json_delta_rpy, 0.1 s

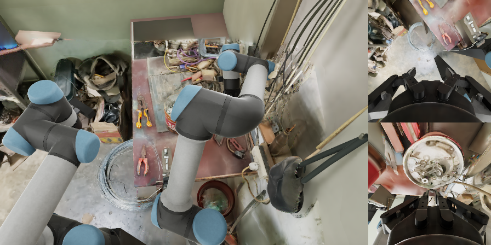R 514 -417 129, -63 -2 -78, 6 -100 -3, 18. L 322 211 303, -4 0 -100, -66 -75 3, 85. Camera -108 -106 1098, 51 -6 -86, -12 -99 0

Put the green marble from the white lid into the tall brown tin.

{"right": {"position": {"x": 0.6, "y": -0.1, "z": -5.4}, "rotation": {"roll": 0.1, "pitch": 0.1, "yaw": 0.2}}}
